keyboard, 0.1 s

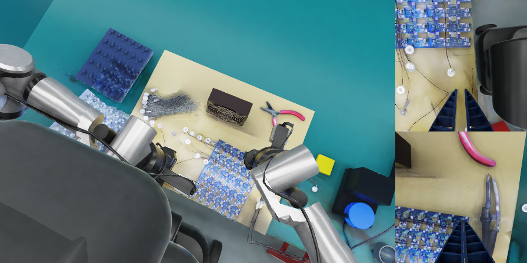R 186 866 100, 7 98 20, 95 0 -32, 0. L -87 858 65, 23 97 -12, -48 0 -88, 12. Camera 893, 0 98 22, 100 0 0

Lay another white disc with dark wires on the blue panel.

L> a4 w1
